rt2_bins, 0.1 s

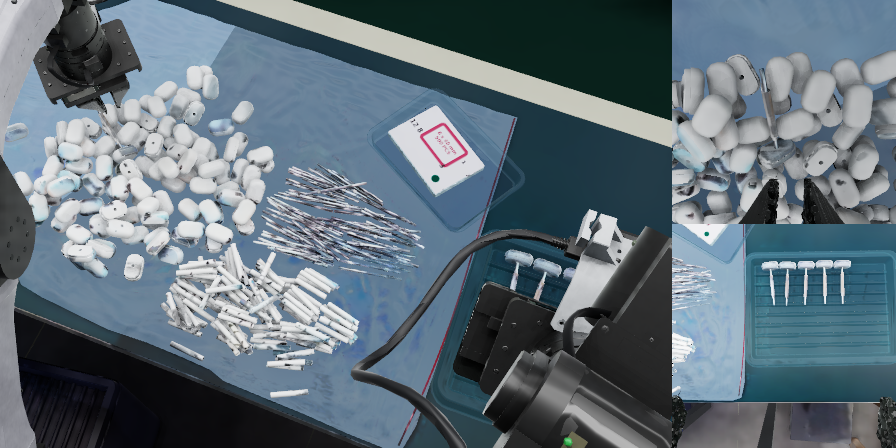R 273 -228 312, 48 -1 -88, -1 -100 1, 94. L 440 301 100, 4 1 -100, 73 -68 2, 15. Camera 66 -131 890, 38 15 -91, 37 -93 0

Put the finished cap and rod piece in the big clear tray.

0 128 128 128 128 128 128 0 128 129 126 128 128 130 214
